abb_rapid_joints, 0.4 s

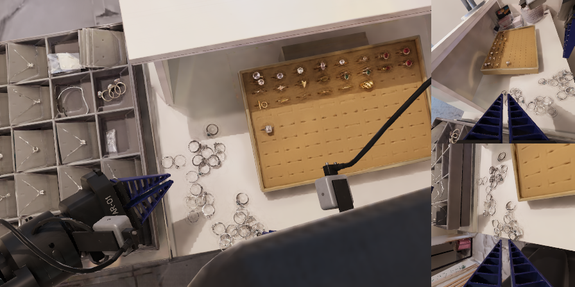R joints 31 -36 30 -139 -24 43 -52, 172 -70 61, 48 52 -71, -5 -79 -61, 12. L joints -21 68 -62 -109 -1 -20 83, 283 56 126, 28 -91 -30, -87 -10 -49, 9. Camera 144 24 875, 22 -7 -97, -28 -96 0
T_ROB_R: MoveAbsJ [31.2,-35.7,30.0,-138.6,-24.3,43.5,-52.2], vmax, fine, tool0;
T_ROB_R: g_MoveTo 11.8;
T_ROB_L: MoveAbsJ [-21.2,67.8,-62.1,-109.1,-0.8,-20.5,82.7], vmax, fine, tool0;
T_ROB_L: g_MoveTo 9.0;

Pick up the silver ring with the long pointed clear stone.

T_ROB_R: MoveAbsJ [35.6,-28.3,31.2,-137.5,-17.5,45.8,-50.1], vmax, fine, tool0;
T_ROB_R: g_MoveTo 11.0;
T_ROB_L: g_MoveTo 8.7;
